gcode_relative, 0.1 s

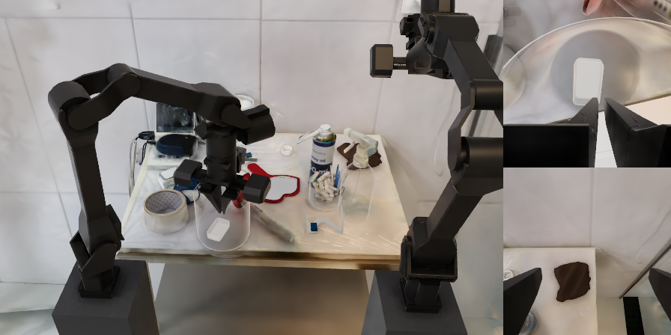R 359 -299 292, 77 1 -63, 1 -100 0, 86. L 151 79 75, 0 2 -100, -27 -96 -2, 5. Camera -610 -26 741, 80 5 -59, 6 -100 0

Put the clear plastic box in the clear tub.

T2 G91 G1 X-0.1 Y-0.3 Z6.4 A0.0 B0.0 C0.0 S5.5
